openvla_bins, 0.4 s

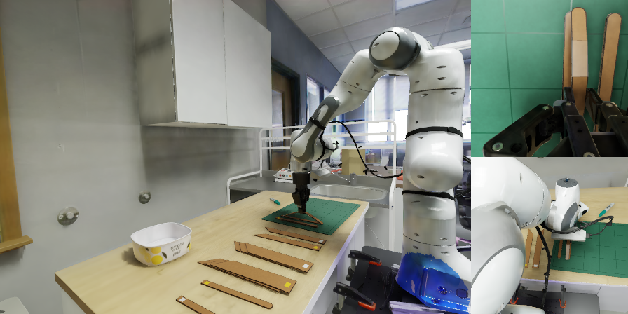R 290 231 996, 4 100 5, -65 6 -75, 16. Camera 362, -4 -100 -7

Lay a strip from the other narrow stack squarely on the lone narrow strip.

128 136 129 128 128 128 0
